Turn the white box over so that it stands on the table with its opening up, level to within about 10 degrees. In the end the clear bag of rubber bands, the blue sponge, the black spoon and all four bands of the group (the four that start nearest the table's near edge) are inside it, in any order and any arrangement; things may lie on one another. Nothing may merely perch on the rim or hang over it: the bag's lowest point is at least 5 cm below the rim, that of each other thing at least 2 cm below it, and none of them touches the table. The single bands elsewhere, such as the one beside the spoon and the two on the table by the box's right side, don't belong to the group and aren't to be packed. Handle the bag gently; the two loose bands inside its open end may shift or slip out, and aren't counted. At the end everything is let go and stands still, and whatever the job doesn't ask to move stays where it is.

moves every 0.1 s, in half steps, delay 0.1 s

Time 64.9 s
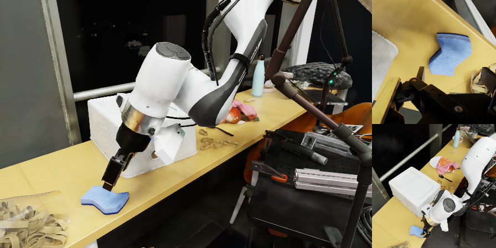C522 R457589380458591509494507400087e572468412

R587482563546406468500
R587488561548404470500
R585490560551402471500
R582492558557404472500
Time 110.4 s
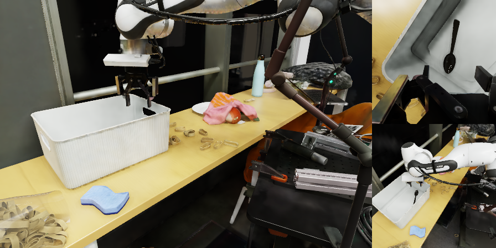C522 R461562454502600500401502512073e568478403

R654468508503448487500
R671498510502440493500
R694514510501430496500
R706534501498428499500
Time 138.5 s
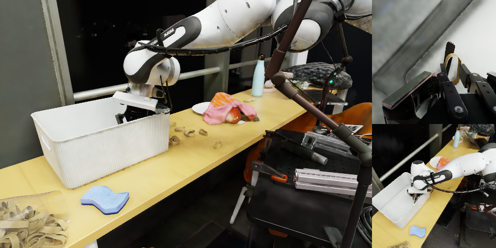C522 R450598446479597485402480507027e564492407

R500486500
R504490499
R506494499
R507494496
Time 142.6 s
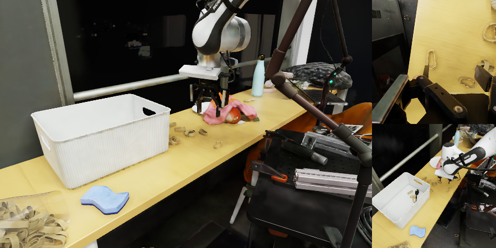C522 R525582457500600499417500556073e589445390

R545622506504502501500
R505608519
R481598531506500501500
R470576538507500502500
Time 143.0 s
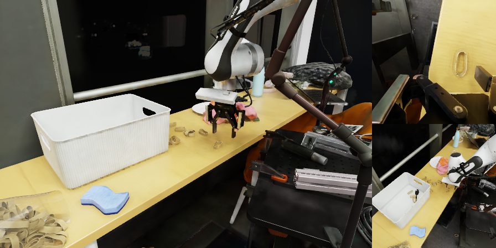C522 R535598453502600497418503557073e585449390

R460558540505500505500
R458536539506500507500
R460520537506500507500
R461508534506502507500
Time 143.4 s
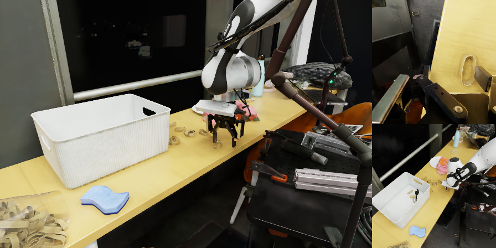C522 R535605454504600498418504556073e580455391

R462504532506502509500
R466504531506502507500
R466504531506502507500
R474506527503500505500
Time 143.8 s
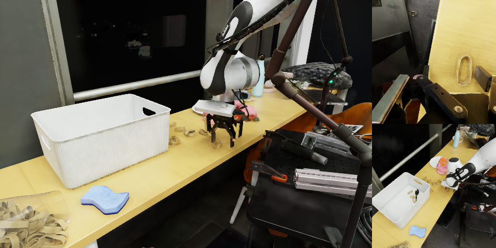C522 R532605456502600499418502557073e579456391

R482506521
R491506513
R497502505
hold
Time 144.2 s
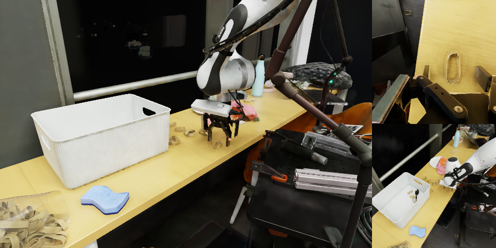C522 R530606458501600500418501557073e578458392

R501498496
R501496496
R501496496
R501496498
R501496498
R501496498
R501496498
R501496498
R501496498500500500460
R501496498500500500460
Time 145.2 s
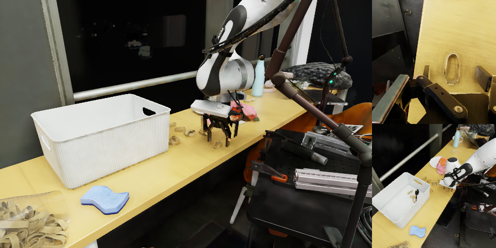C522 R530606458501600500418501557065e578458392

R501496498500500500460
R501496498500500500460
R501496498500500500460
R503498497500500500460
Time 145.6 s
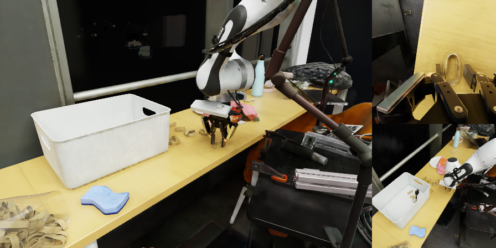C522 R530606458500600500418500557027e578458392

R504498499500500500469
R504498499500502500477
R506498499500502500477
R504500499500502500477
R508482500
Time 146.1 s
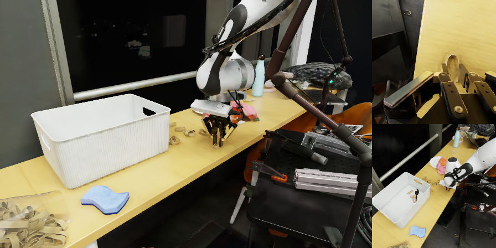C522 R530606458500600500418500557023e578457392

R510466500
R492434500497496503490
R473408498491492506490
R438382492487490507490
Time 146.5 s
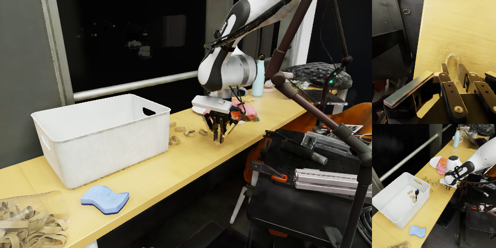C522 R529599459499600501417498555022e581453391

R417364487483490508490
R397354482485492508490
R386354478489494507490
R378360474495498503490
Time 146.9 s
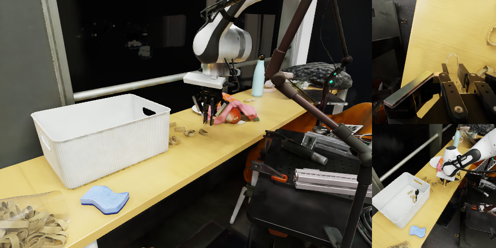C522 R516578458492600495414495551022e588446392

R373368469
R361384470503500497490
R347396471507502496490
R328436488509502496490
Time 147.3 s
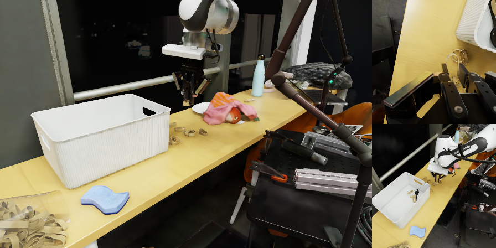C522 R493556451486599493414491551022e589445392

R312474505511502495490
R315550526511500493490
R321616544508500492490
R357678545504498493490
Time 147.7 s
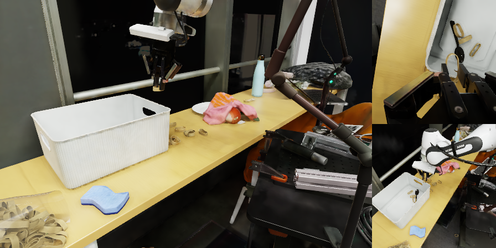C522 R470551452482598497415486550022e581455394

R386712540502498493490
R423712523501496494490
R441692510
R455654501500496500490
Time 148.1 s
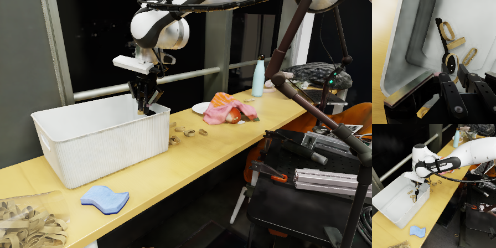C522 R460578457485599498414488550022e569475400

R462624497
R470594497
R475574498
R481556498
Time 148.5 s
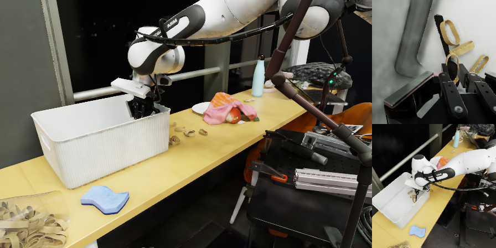C522 R457591457484599498414487549022e565485402

R483542498
R485536497
R486534495
R488534495
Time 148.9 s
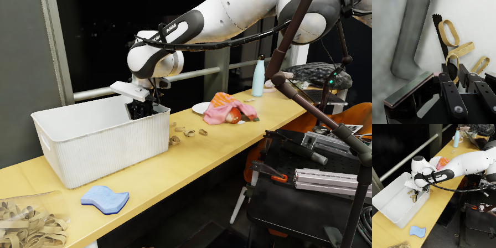C522 R456592457484599499414486549022e565488403

R490536494
R491532496
R491520498
R491504496
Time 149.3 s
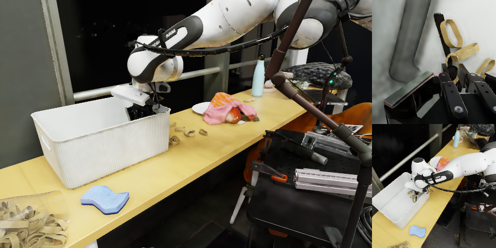C522 R456597457484599497413488549022e564490404

R493494496
R497490495
R501492496
R505496497
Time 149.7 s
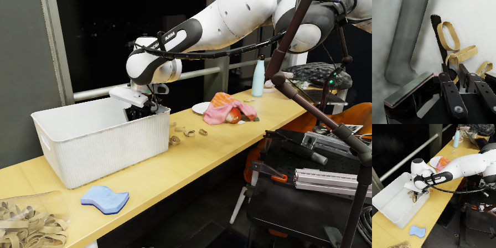C522 R454597457483599498413487548022e564492405

R508498498
R506498501
R506498501
R504496501
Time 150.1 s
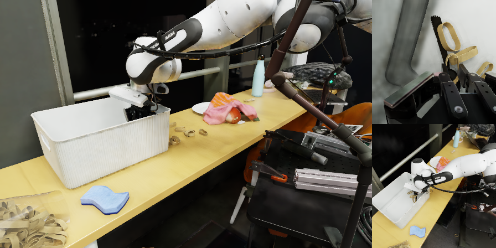C522 R455597456484599497413487548022e564492405

R504496499
R504496499
R504496499
R504496499
R504496499
R504496499
R504498499
R504500499
R504500499
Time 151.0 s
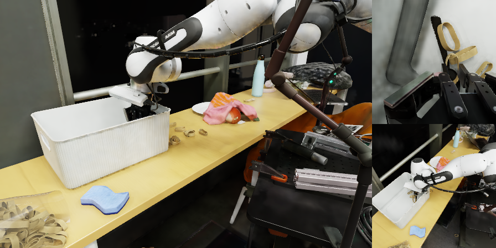C522 R454597456484599497413487548022e564492405

R504502501
R504500501500500500540
R504496499500500500540
R506480501500500500540
R508466500500498500540
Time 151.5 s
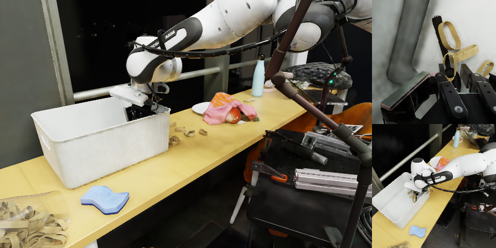C522 R455596457484599497414488549040e564490405

R510428508500502492540
R513396511499504486539
R492358494498500482530
R466336471497496480521
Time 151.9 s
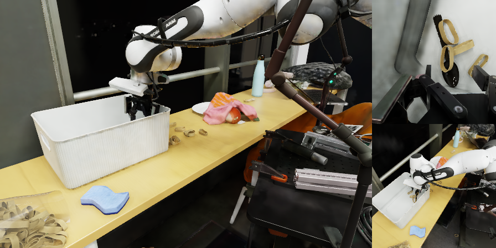C522 R457580456491600495414495550081e566485405

R472354443502484491512
R488400443504480501500
R520424421507470511500
R531458433506474509500
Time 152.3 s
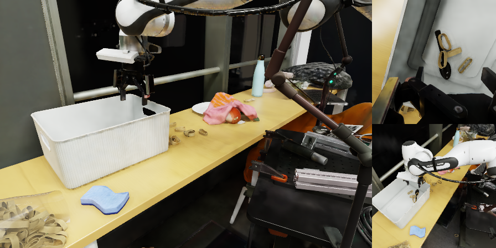C522 R455562447492600495409495542089e569475401

R551452422511464518500
R548466443509470518500
R567452428510458524500
R574450424511456528500
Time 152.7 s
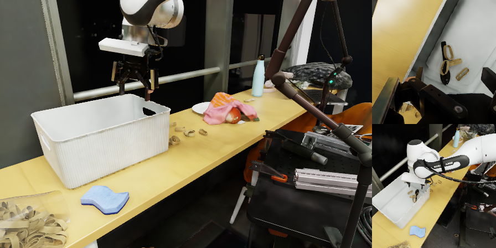C522 R459556438485599497405487529089e575463391

R577444419513452530500
R568454432510462524500
R556464449509470520500
R536476477508480515500
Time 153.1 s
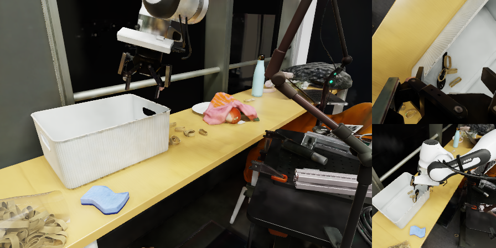C522 R468550425474597497404474509089e587448384

R518482498507488511500
R504486509506492507500
R493486514506494507500
R487486513508496506500
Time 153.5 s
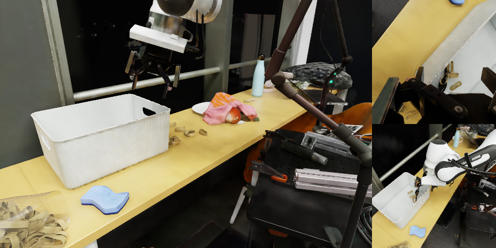C522 R472549424473596496404474507089e591444384

R484486512508496506500
R488488509505496505500
R491492506
R495494503
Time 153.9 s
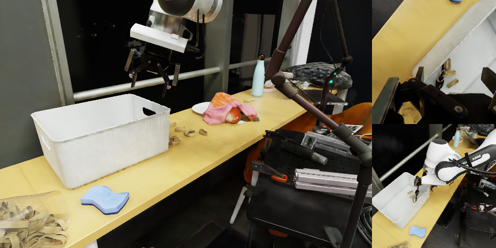C522 R470548426471596498404471504089e592444384

R496498501
hold
R497506497502498500500e496504499
R493518487505492497500e489510498
R487540472512480491500e477522497
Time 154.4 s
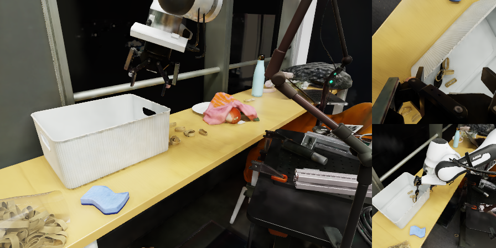C522 R470548426471596499404471502089e591444384

R478568454519468485500e462536497
R467594442524458480500e444554499
R457618434527448477500e429574503
R451640427529442474500e417590506
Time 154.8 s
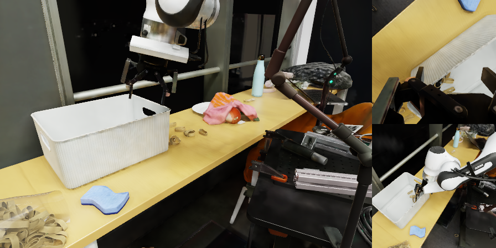C522 R469559414481598505405483475089e587449385

R450656422527436475500e411604514
R449662416525434475500e409614522
R446660412520432479500e412620530
R444650413515434484500e417624539
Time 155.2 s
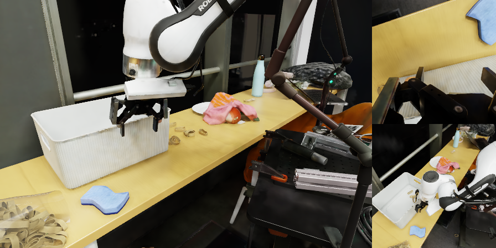C522 R466577400489599513417498445089e579458386

R440634416509438487500e425624547
R436616423504444493500e434622551
R434596432501452498500e443618553
R433576446498460500500e451610553
